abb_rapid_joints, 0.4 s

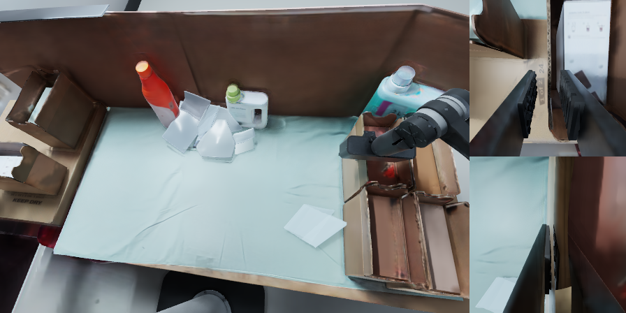R joints -26 31 21 -98 66 77 40, 533 -496 154, 29 -1 -96, -4 -100 0, 3. L joints -122 -44 95 -95 -70 118 72, 486 637 268, 1 -29 -96, -100 0 -1, 20. Camera 204 -241 827, 41 13 -90, 10 -99 -10
T_ROB_R: MoveAbsJ [-26.3,30.9,21.0,-98.0,66.0,76.8,39.9], vmax, fine, tool0;
T_ROB_R: g_MoveTo 2.6;
T_ROB_L: MoveAbsJ [-121.9,-43.9,94.7,-95.4,-69.5,117.6,71.9], vmax, fine, tool0;
T_ROB_L: g_MoveTo 19.9;

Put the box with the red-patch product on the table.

T_ROB_R: MoveAbsJ [-22.5,30.7,22.2,-99.9,68.3,81.0,40.3], vmax, fine, tool0;
T_ROB_R: g_MoveTo 0.0;
T_ROB_L: g_MoveTo 20.4;
